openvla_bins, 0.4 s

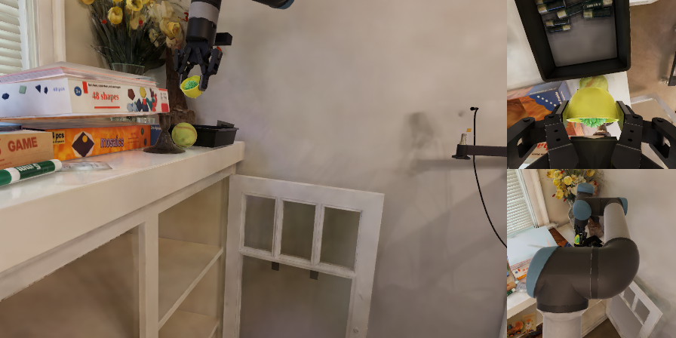R -156 -218 827, -17 99 2, 88 16 -44, 53. Camera 103, 6 -98 -18

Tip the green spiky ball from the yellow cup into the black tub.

136 134 156 129 117 125 38
